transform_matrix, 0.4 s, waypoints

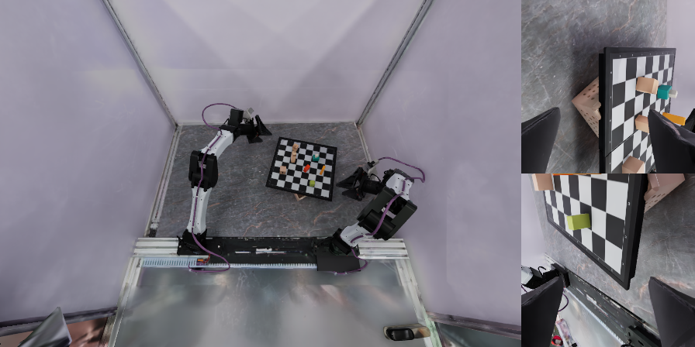R 232 -336 141, 50 68 -53, -13 -55 -82, 78. L 535 6 140, 38 -79 -48, -15 -56 82, 78. Camera -157 4 982, 49 3 -87, 1 -100 -3
right matrix: 0.853 -0.133 0.505 0.232 -0.487 -0.550 0.679 -0.336 0.187 -0.825 -0.534 0.141; gripper: 0.078
left matrix: 0.914 -0.145 0.379 0.535 0.240 -0.559 -0.793 0.006 0.327 0.816 -0.476 0.140; gripper: 0.078

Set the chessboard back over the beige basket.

right matrix: 0.853 -0.141 0.502 0.233 -0.490 -0.544 0.681 -0.336 0.177 -0.827 -0.533 0.139
left matrix: 0.925 -0.121 0.361 0.533 0.234 -0.567 -0.790 0.004 0.301 0.815 -0.496 0.128
